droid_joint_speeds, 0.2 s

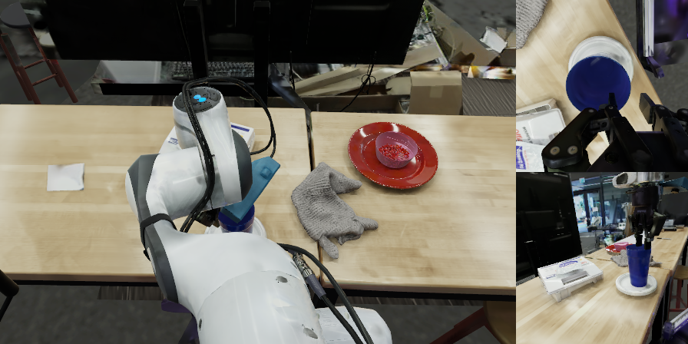R joints 27 -49 27 -156 18 112 -42, 187 265 179, 6 0 -100, -99 15 -6, 37. Camera -212 1 908, 58 25 -78, 41 -91 0

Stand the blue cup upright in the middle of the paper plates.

[-0.03, -0.02, -0.12, 0.37, -0.12, -0.39, 0.03, 0.12]
